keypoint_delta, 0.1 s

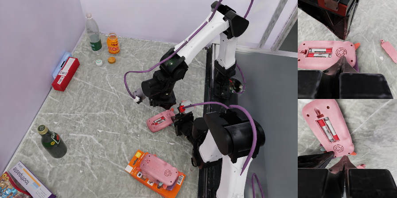R 78 786 527, -16 99 -3, -19 -1 98, 0. L 107 811 493, -48 21 85, 87 -2 50, 0. Camera 850, 1 81 59, 100 -1 0

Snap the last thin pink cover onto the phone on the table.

R559492526462491522480492522 L500502499501506498500505498
